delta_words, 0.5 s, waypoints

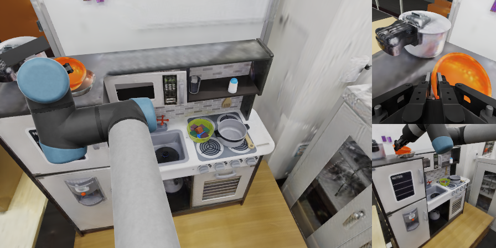R -370 386 536, -47 51 72, 77 -15 61, 9. Camera 815, 1 72 69, 100 -1 0

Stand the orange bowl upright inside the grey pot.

R right 66 up 48 near 10 tipaway 0 close 9
